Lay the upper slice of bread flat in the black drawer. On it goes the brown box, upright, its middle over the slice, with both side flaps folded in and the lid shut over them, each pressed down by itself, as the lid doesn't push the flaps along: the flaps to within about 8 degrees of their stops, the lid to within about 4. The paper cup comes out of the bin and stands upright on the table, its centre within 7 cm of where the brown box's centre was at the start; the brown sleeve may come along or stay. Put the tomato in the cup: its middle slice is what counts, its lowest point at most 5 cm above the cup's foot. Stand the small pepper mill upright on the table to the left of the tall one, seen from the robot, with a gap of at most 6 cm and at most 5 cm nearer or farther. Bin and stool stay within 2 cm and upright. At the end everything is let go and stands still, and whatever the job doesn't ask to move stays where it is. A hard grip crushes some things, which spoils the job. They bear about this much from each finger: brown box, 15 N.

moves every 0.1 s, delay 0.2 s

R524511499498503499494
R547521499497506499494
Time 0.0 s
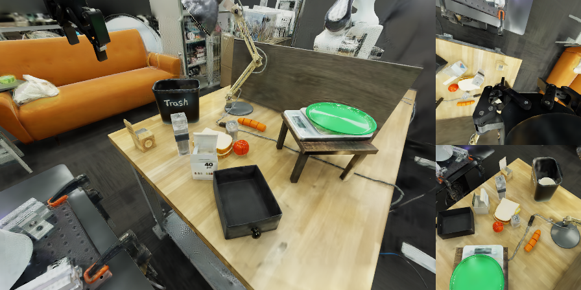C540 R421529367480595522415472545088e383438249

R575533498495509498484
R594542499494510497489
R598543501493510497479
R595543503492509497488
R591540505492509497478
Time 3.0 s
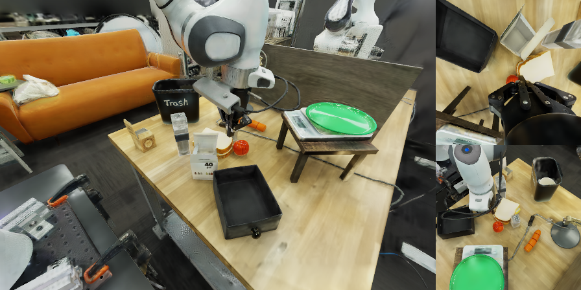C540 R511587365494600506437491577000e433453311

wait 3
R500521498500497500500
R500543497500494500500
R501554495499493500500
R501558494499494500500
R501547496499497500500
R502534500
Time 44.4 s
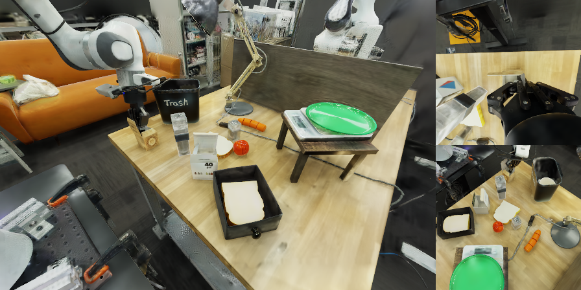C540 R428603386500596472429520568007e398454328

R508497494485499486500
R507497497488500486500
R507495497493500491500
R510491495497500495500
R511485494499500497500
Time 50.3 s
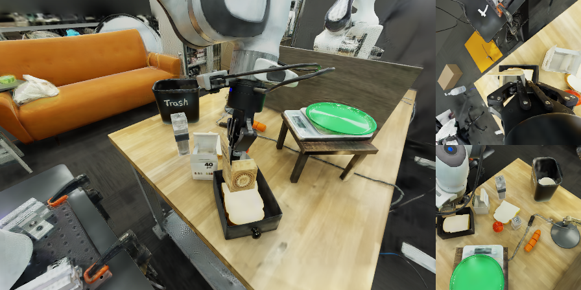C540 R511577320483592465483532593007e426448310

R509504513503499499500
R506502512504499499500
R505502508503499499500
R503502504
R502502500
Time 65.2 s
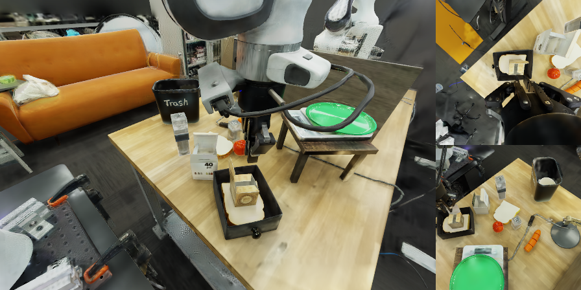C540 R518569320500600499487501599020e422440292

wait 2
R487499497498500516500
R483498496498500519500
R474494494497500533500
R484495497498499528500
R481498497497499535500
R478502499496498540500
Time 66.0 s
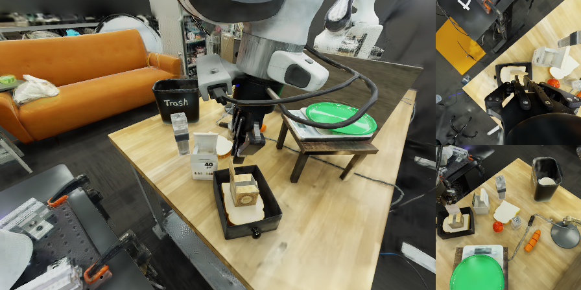C540 R507566317474597495488502599020e425442294

R482511502497498538500
R492520505498498532500
R503531507499499525500
R508537509500499521500
R517532511501499515500
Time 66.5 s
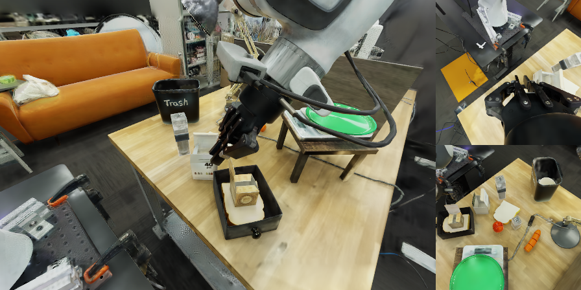C540 R497566314438578490487503599020e437451302

R524525512502499510500
R529515513504499505500
R532508514505500502500
R531507514505500501500
R529508514505500501500
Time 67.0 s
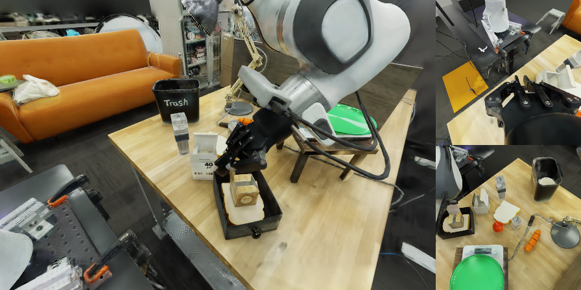C540 R502572314430571487486505599020e448463308

R526512514505500502500
R525515513504500503500
R524519513504500503500
R524522513504500502500
R522525513505500501500
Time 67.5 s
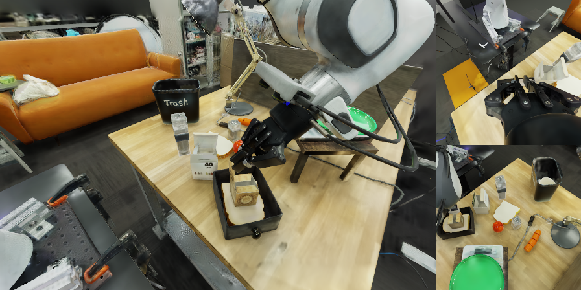C540 R510571316431571487486504599020e452468308

R520526512505500500500
R517528512505500496500
R515530511506500492500
R511534511507500483500
R503536510508500476500
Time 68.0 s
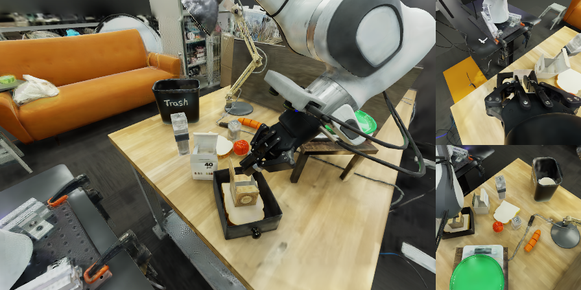C540 R516576317434574487486505599020e454472309

R494532509509500474500
R486524507509500474500
R483516505508500481500
R483513503507500487500
R487510502506500495500
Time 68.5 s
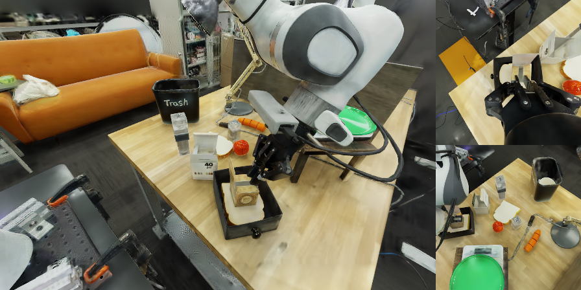C540 R520587319459591490486505599020e447464310

R493509501505501499500
R498508502504500500500
R501507503504500499500
R502507503504500499500
R502507503504500499500
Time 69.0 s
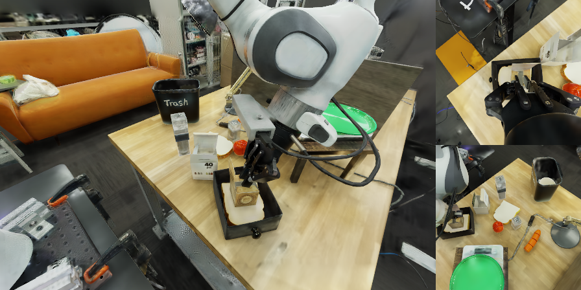C540 R516588318462592491487504599020e443459310

R502507503504500499500
R502507502504500499500
R502505501
R502504500
R502502500
R501502501
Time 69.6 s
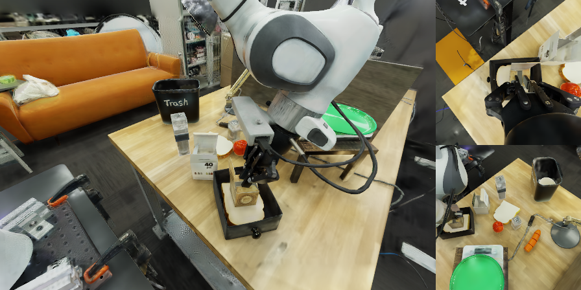C540 R516589319462592495487500599020e443459309

R501501502
R500501502
R500501502
R500501502
hold
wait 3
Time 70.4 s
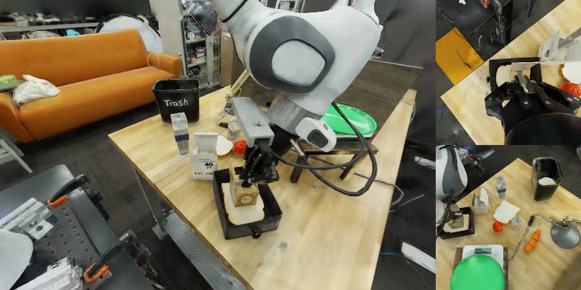C540 R516590319462593495486500599020e442458309

hold
R502480499500500495500
R502460500500500490500
R500443499502500480500
R493431498503500473500
R484444498503501478500
R475463498503501488500
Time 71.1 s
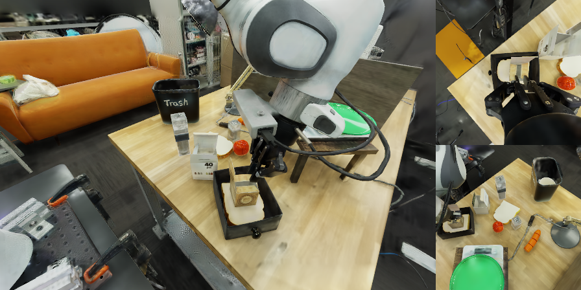C540 R523581320479598495486502599020e437454306

R475482496503501496500
R483494493
R489499492
R492499494
R493497496
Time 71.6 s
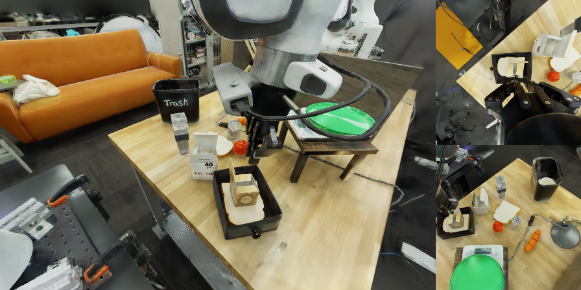C540 R519572320488599499487499599020e426443298

R495495499
R497495500
R499496500
hold
hold
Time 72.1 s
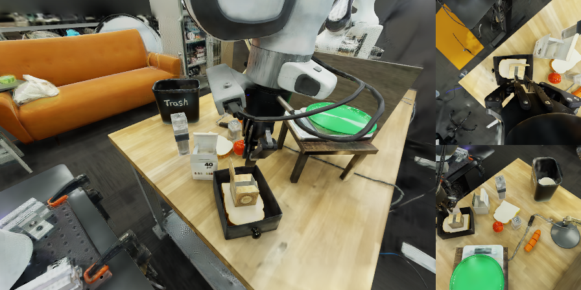C540 R517571320489599498487500599020e425442297

hold
R501502500
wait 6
R490492498498500511500
R479482495496501523500
R471483494495501532500
R472487493495501535500
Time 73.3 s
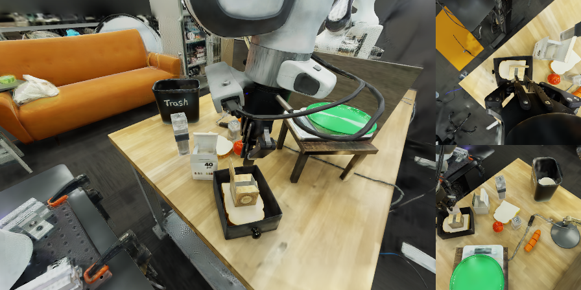C540 R512570319481598497487500599020e426443297

R475496496496500535500
R475504499497499535500
R485513503499499529500
R494518506500499523500
R503525508501499518500
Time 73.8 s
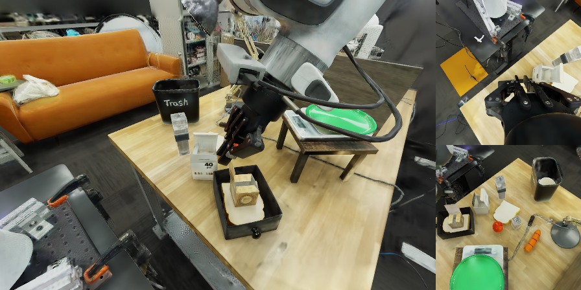C540 R500566314443582491488503599020e435450303

R508528509502499515500
R510522509503500511500
R509515509503500508500
R507506509504500505500
R505499510505500504500
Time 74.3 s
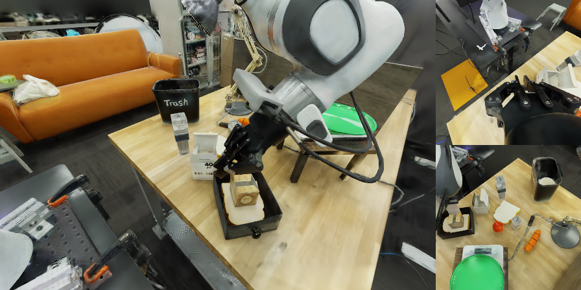C540 R500576314432572488487505599020e445461309

R503496510505500503500
R502495510505500503500
R501497509505501503500
R501498507504501503500
R501500503503501502500
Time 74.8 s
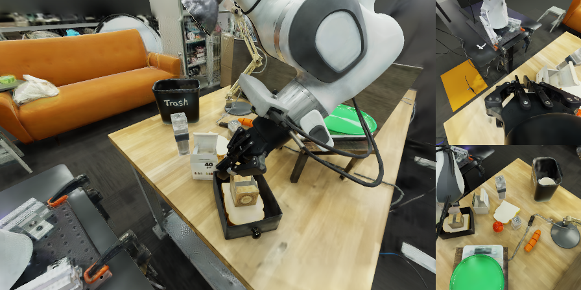C540 R501575316431571489487503599020e448464310

hold
hold
hold
hold
hold
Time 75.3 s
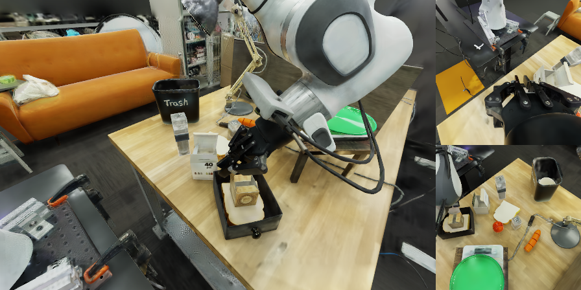C540 R501575316429570492488499599020e449465309

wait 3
R507495501
R514492503
R520494503
R523500503
R523506502
R522511502
R521513503
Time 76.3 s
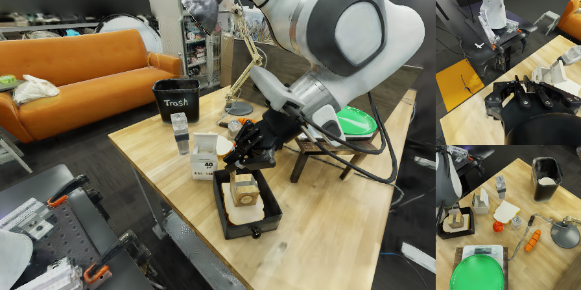C540 R506573318430571492487499599020e451468309

R520514503
R519514504499500500500
R519514504
R518515504500500495500
R517517503500501492500
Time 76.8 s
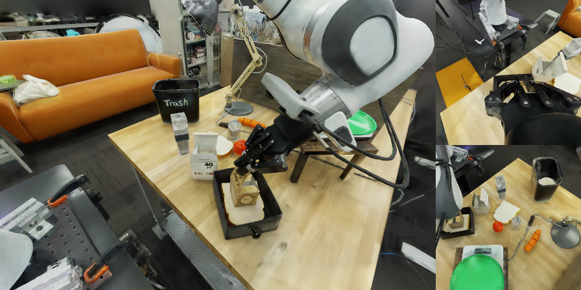C540 R512577318430571491487499599020e455473309

R513520503501501483500
R509522502503501475500
R500522501503501470500
R489516500504501468500
R483509499504501476500
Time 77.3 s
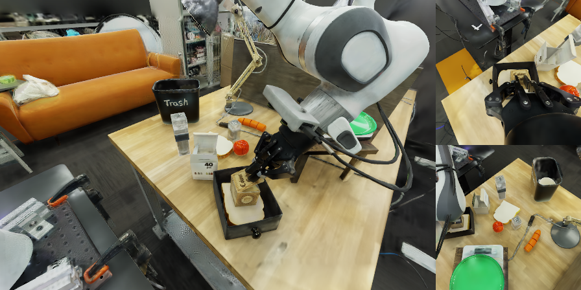C540 R521586319445583491486501599020e453472310

R479504497504501484500
R481502495503502492500
R487502494502502497500
R492501494
R495501495
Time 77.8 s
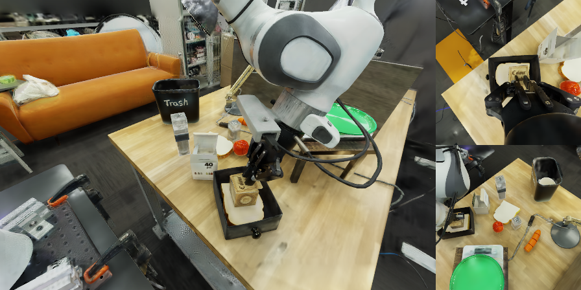C540 R517589320461592494487501599020e444461311

R496500496
R496500496
R497500496
R497499497
R498499499
